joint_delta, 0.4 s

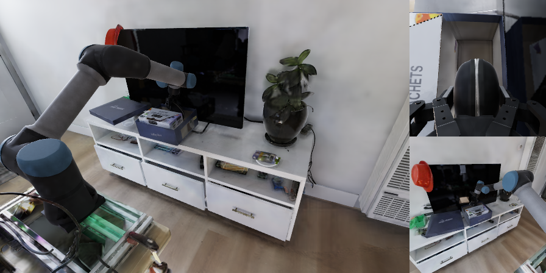R joints -180 -31 56 -120 -70 -92, 838 218 160, 7 34 -94, 100 2 9, 61. Camera -180 -632 698, 73 44 -52, 48 -87 -6

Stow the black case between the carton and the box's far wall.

R499514509478501499513
